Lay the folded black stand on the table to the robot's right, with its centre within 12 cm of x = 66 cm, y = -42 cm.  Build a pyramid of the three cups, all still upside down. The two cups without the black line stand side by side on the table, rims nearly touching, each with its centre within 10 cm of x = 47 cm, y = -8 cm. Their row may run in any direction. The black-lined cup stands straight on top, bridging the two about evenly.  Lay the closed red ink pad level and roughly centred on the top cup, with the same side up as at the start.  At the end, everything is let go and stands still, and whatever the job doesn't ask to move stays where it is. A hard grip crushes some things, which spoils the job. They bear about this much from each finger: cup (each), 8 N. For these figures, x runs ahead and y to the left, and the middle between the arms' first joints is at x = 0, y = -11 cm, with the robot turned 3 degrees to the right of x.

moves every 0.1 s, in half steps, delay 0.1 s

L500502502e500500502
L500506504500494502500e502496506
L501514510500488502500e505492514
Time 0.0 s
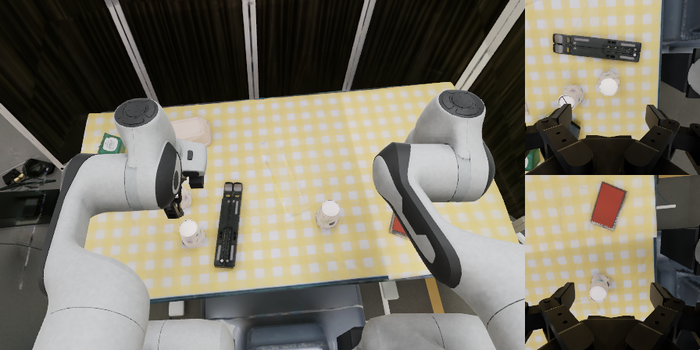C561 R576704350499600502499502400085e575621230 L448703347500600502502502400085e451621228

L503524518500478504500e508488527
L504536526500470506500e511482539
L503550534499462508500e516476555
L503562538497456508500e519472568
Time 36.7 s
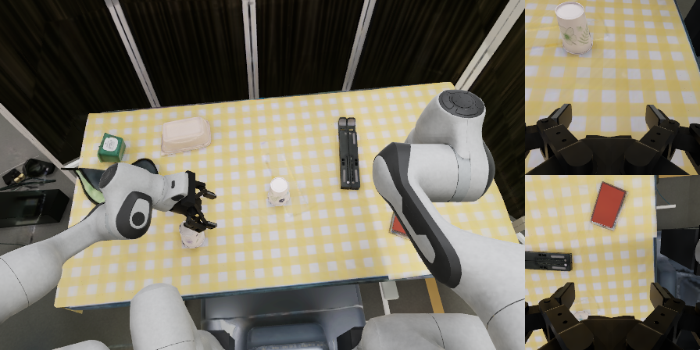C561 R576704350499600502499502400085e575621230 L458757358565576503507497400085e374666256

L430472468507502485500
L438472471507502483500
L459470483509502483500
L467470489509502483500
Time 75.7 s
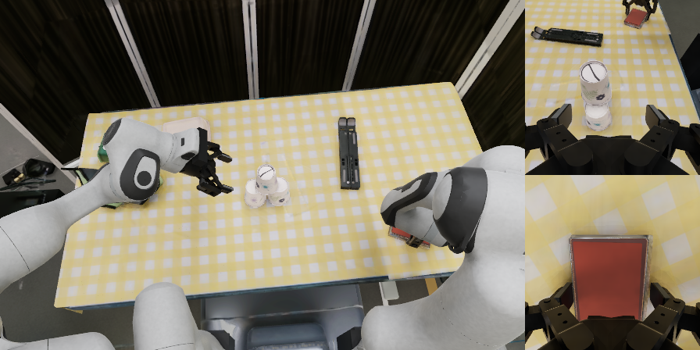C561 R609779352500600500465500406085e585621300 L475726374570571505506500400085e378657268

R502502502500500500465
R502502502500500500466
R500504500498500500475
R500504500498500500475
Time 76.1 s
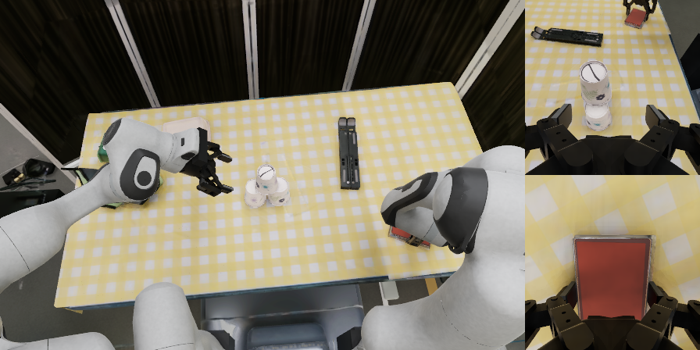C561 R609779352500600501465501406075e585621300 L475726374570571505506500400085e378657268

R500504500498500500475
R500504500
R500504500
R500504500
R500504500
R500482500
R500460502
R500436502
R498416504
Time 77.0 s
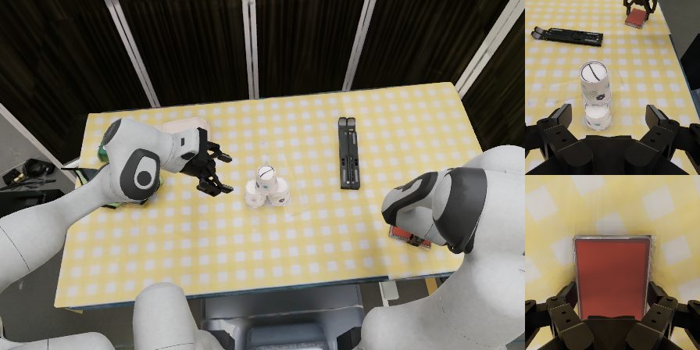C561 R609778352500600498466498406075e585620298 L475726374570571505506500400085e378657268

R496422502
R494438500
R492460495
R491476489
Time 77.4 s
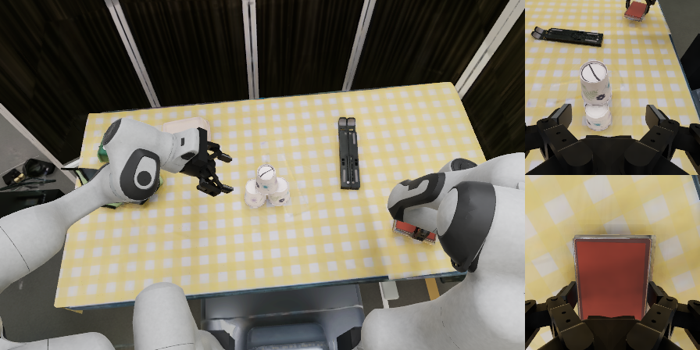C561 R610770354499600499466499406075e583618292 L475726374570571505506500400085e378657268

R491486485
R491488487
R493486491
R496488498
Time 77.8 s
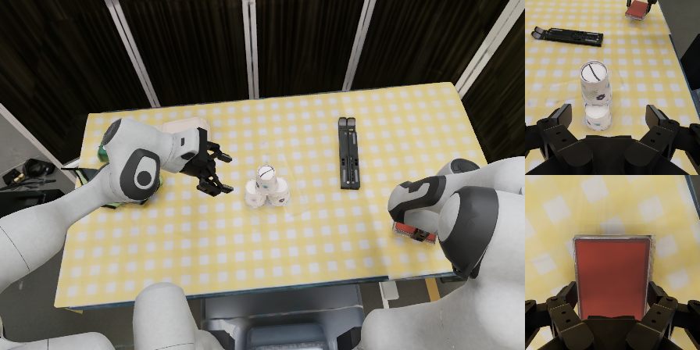C561 R609770352500600499465499406075e583617289 L475726374570571505507500400085e378657268

R500490500
R502496502
hold
R502504502
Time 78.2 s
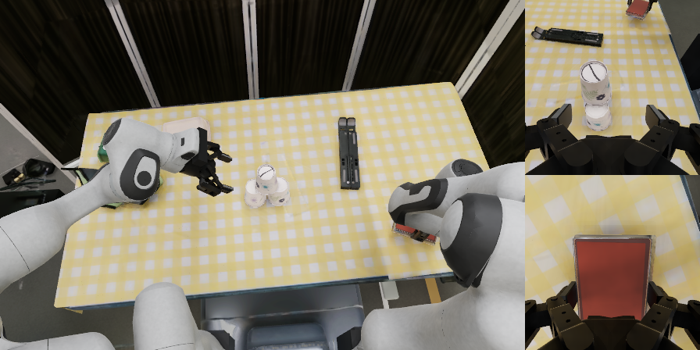C561 R609768352500600500465500406075e583616287 L475726374570571505507500400085e378657268

R502506500
R502506502
R502506502
R502506502
R502506502
R502506502
R502506502
R475492508500502500490
R449478516500506500490
R426466522500510500490
R412452527502510500490
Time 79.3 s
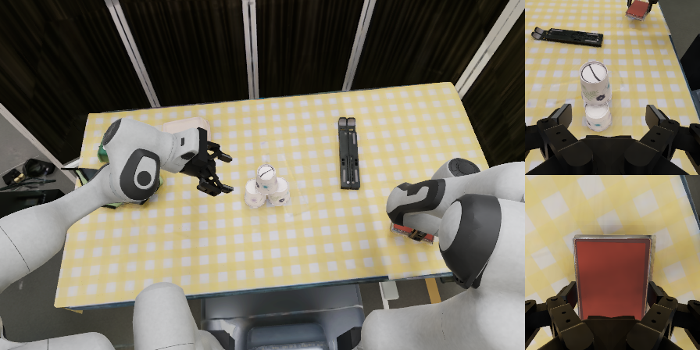C561 R604768353500600499462499407075e582616286 L475726374570571505507500400085e378657268

R407440529502510500490
R411434529504512500490
R414432527504512500490
R416434527504512500490
